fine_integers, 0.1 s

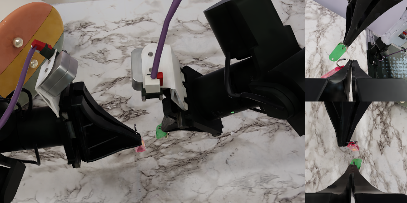R 309 -28 261, 1 79 -61, 100 -2 -1, 2. L 298 26 260, 3 -100 0, -84 -3 54, 3. Camera 142 0 754, 38 -2 -92, -10 -99 -2
30915,-2812,26127,-16997,-16519,-8190,179,29831,2598,25952,14408,-7624,8080,339

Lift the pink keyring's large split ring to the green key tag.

30447,-2630,25957,-16927,-16702,-8046,0,29871,2291,24368,14505,-7574,7702,0
